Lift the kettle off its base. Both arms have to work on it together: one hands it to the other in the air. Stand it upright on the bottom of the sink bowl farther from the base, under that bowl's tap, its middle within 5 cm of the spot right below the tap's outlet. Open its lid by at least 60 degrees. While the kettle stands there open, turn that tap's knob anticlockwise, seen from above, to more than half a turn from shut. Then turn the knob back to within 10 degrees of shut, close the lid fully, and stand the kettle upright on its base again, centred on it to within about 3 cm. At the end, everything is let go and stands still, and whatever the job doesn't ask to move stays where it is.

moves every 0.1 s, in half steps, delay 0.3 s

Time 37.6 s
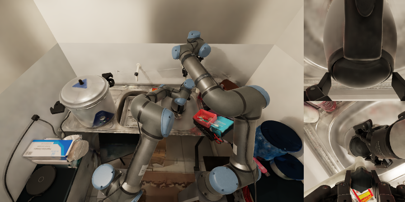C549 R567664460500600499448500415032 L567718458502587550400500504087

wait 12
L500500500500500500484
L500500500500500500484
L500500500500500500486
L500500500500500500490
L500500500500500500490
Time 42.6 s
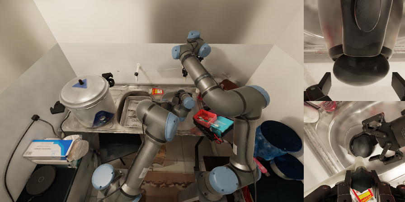C549 R567664460500600499448500415032 L567711457503553585400500504087

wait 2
L500506498468500500500
L500512498438500503500
L498510498422500502500
L498510498428500503500
L498506498456500501500
L498500500482498501500
L498504500
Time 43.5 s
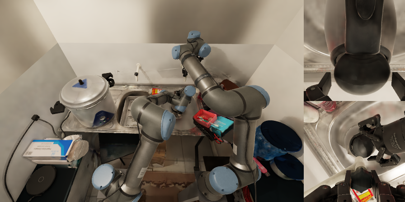C549 R567664460500600499448500415032 L568713456503579561400500505087

hold
hold
hold
hold
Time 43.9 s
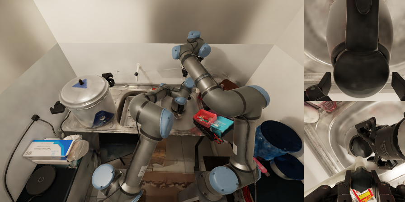C549 R567664460500600499448500415032 L568713456502586551400500504087

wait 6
L500500500500500500485
L500500500500500500485
L500500500500500500486
L500500500498500500493
L500500500498500500493
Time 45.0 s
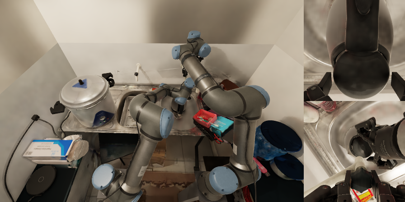C549 R567664460500600499448500415032 L567714456502586551400500504083

L500500500500500500493
hold
hold
hold
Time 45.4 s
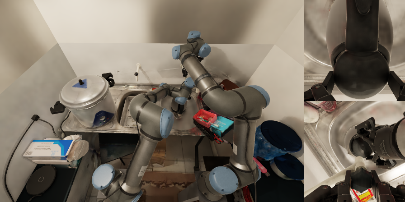C549 R567664460500600499448500415032 L568714456502587550400500504079

hold
L500496498506500500490
L500494498514500499490
L500486496530500498490
L500482494542500499490
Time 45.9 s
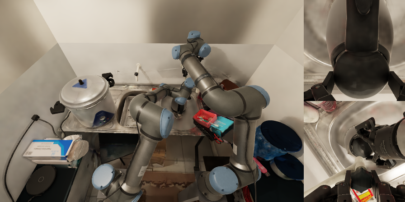C549 R567664460500600499448500415032 L568714456502586551400500504079

L499476492552500498490
L501476490556500498490
L499478488560502498490
L501478486560500498490
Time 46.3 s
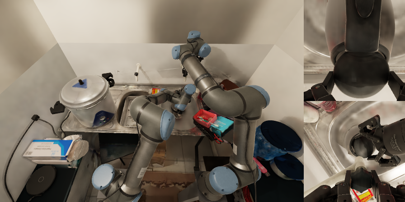C549 R567664460500600499448500415032 L567712456502575566400500504079

L499482484554500498490
L499486484548500498490
L499490486538500499490
L499492490530500498490
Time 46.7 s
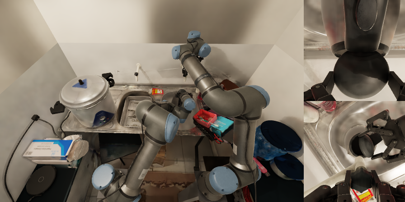C549 R567664460500600499448500415032 L567708454504547588400500504079

L502496496516500499514
L500498498506500500508
L502500498500500500508
hold
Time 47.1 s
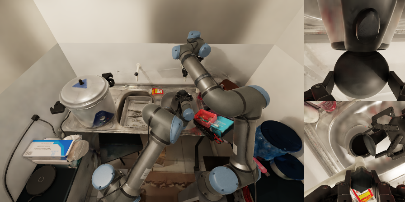C549 R567664460500600499448500415032 L567706452504526597400500504079

hold
L502496500
hold
hold
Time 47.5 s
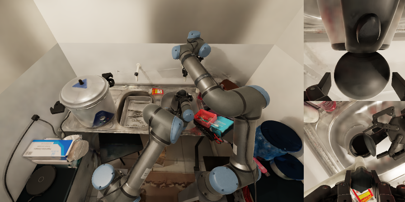C549 R567664460500600499448500415032 L567706451504524597400500504087

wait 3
L499498488470500502500
L498496476440500502500
L495492464416500504500
L495494466416500502500
L495496464416500504500
L495494464416498502500
L496496478446498502500
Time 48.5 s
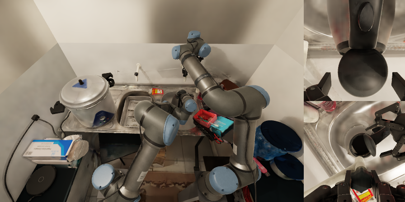C549 R567664460500600499448500415032 L568705447504557582400500505087

L497498492476498500500
hold
hold
L498504500
